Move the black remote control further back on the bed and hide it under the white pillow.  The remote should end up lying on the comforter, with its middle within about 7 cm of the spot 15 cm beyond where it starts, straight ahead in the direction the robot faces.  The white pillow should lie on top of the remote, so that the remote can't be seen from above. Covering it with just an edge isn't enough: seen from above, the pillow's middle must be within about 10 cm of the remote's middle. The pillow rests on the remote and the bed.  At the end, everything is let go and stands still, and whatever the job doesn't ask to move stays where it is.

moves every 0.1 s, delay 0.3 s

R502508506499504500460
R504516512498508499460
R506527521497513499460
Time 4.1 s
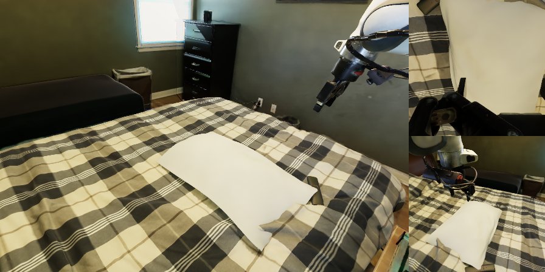C530 R602564412484598515424498435088e650476292

R507535530497517499460
R507532530498516499460
R507533534498517499460
R506532536497518499460
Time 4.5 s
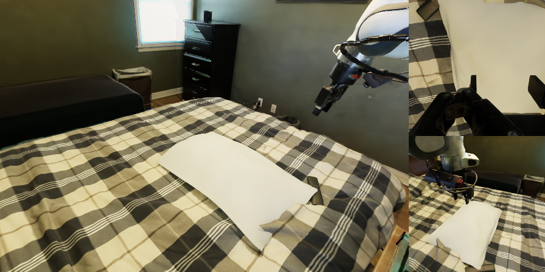C530 R603570414487598514419497442055e647475295

R506530536497518500465
R507533538497519499474
R507535540497520499484
R507533538498519499494
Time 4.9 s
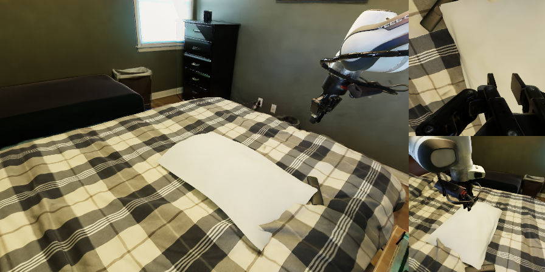C530 R606580421490599512410496456016e641475305

R507535539497519499500
R507536540497520499500
R507534539498519499500
R507535540498519499500
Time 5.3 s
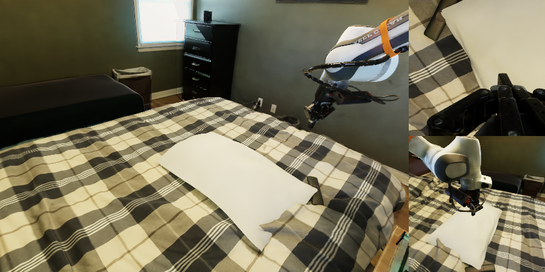C530 R608591429493599510404496472000e635476316

R507537541498520499500
R507534539498519499500
R507536540497519499500
R507537541497520499500
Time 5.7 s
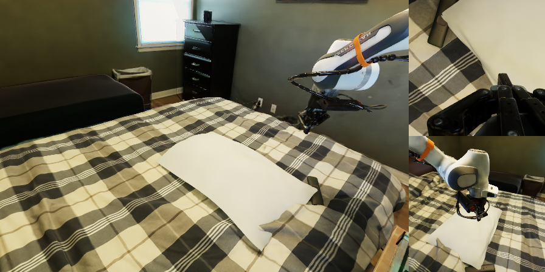C530 R610601436496600507401496490000e628480328

R507535539497519499500
R507537539497518498500
R507538538497518498500
R506536536497516499500
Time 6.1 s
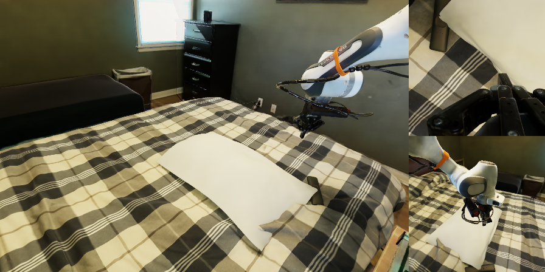C530 R612612445498600504400497509000e623487340

R506538534497514499500
R506540532497512500500
R504537528498510500500
R502536525498507500500
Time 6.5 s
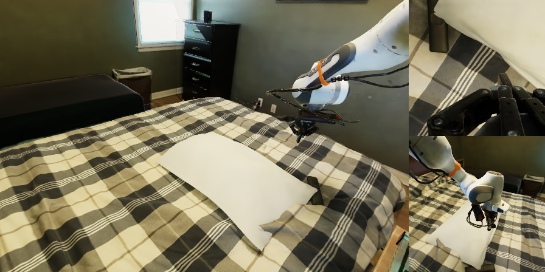C530 R615623453500600502403500524000e618495350

R500533522499505501500
R499529519499503501500
R499524518500503502500
R499517516
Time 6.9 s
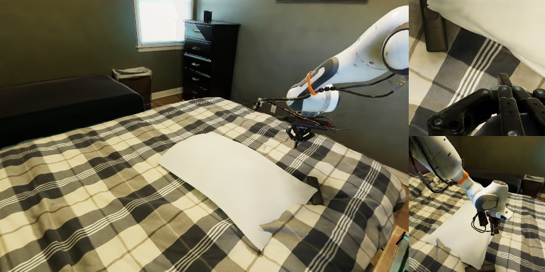C530 R617634458502600500405502530000e616504358

R498513515
R498511514
R497510513
R498510513
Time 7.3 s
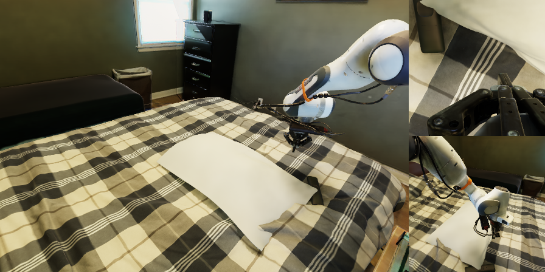C530 R617640460502600499405502532000e615509362

R498511513
R498511513
R498509512
R498506511
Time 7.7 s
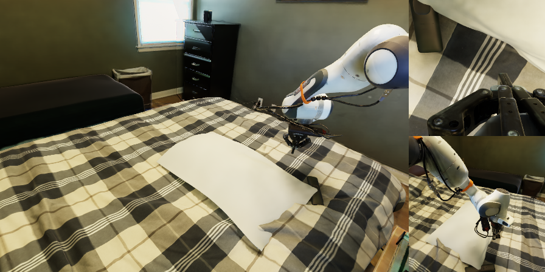C530 R617643461502600498405502532000e615511364

R498503510
R497501510
R497500509
R498501508
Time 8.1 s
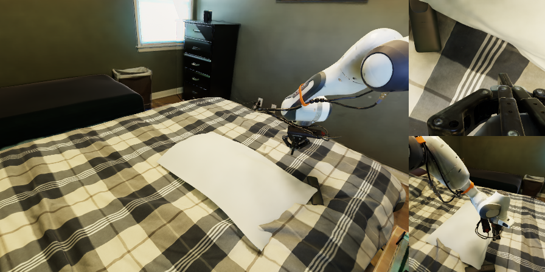C530 R618645462502600498405502532000e615513365

R499501505
R500502502
hold
hold
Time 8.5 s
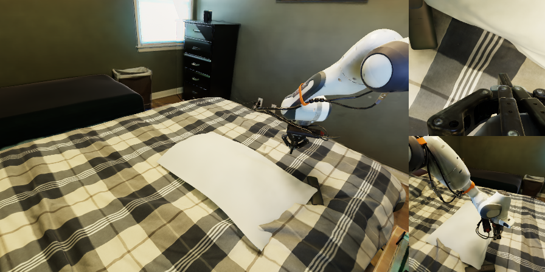C530 R617645464500600500406500533000e616514365

hold
hold
hold
R500508500
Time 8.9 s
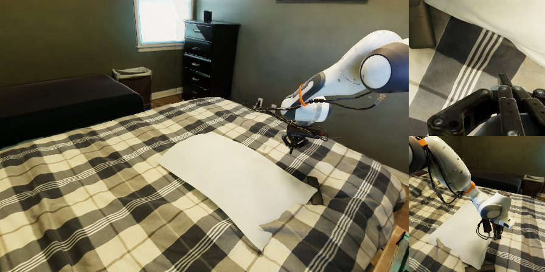C530 R617645464500600500406500533000e616514366

R500517500
R500532500
R501543500
R500549500
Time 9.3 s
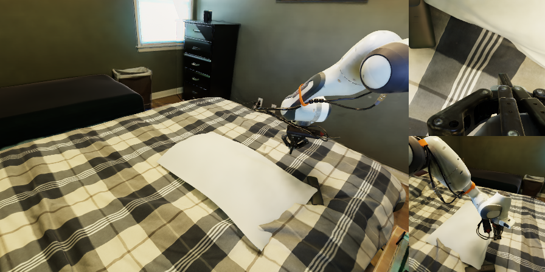C530 R617646464500600500405500533000e616515366

R500549501
R493540496
R487531492
R477517483
